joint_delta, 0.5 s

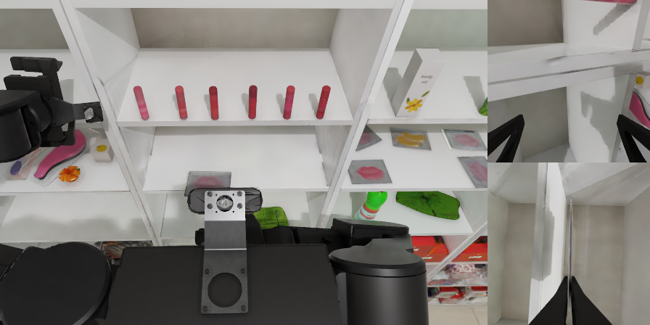R joints -36 27 83 -130 45 17 68, 323 22 41, 89 44 -9, 8 6 100, 3. L joints 87 -76 -38 132 61 -42 -81, 338 294 338, 93 -3 -36, -36 3 -93, 99. Camera -144 -15 715, 65 -2 -76, -2 -100 1

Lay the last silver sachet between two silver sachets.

R595819527379577341364497 L500500500500500500500499
